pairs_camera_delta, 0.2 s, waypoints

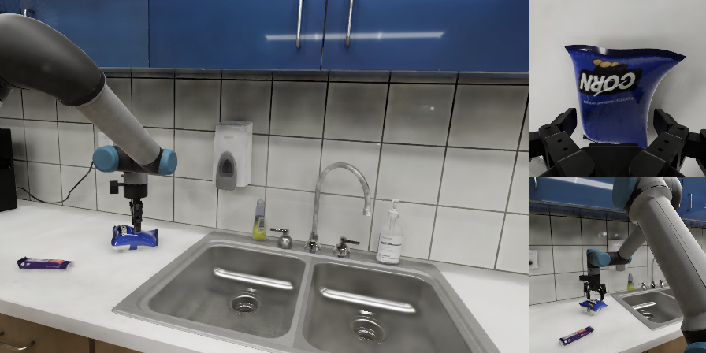R -442 174 987, -6 99 16, -47 -17 87, 85. Camera 429, 6 -98 -17

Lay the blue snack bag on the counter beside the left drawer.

position x=-1 y=+16 z=+3 rotation rx=+0.0 ry=-0.2 rz=+0.0 grip=+1
